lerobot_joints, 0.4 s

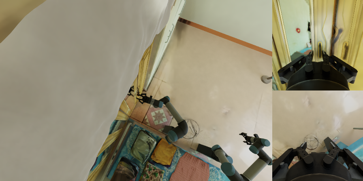R joints -204 -118 115 -90 -89 17, 334 -347 330, 4 0 -100, -66 -75 -2, 85. L joints -122 -74 87 -193 -49 0, 116 1084 600, -15 99 0, 99 15 0, 34. Camera -145 970 1927, 23 12 -97, 48 -88 0
{"right_j1.pos": -204.2, "right_j2.pos": -117.6, "right_j3.pos": 115.2, "right_j4.pos": -89.7, "right_j5.pos": -89.1, "right_j6.pos": 17.4, "right_grip.pos": 100, "left_j1.pos": -122.5, "left_j2.pos": -74.3, "left_j3.pos": 87.5, "left_j4.pos": -193.1, "left_j5.pos": -48.7, "left_j6.pos": 0.0, "left_grip.pos": 40}

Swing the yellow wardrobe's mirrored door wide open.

{"right_j1.pos": -204.2, "right_j2.pos": -117.6, "right_j3.pos": 115.2, "right_j4.pos": -89.7, "right_j5.pos": -89.1, "right_j6.pos": 17.4, "right_grip.pos": 100, "left_j1.pos": -122.9, "left_j2.pos": -71.9, "left_j3.pos": 84.4, "left_j4.pos": -192.4, "left_j5.pos": -46.3, "left_j6.pos": 0.0, "left_grip.pos": 40}
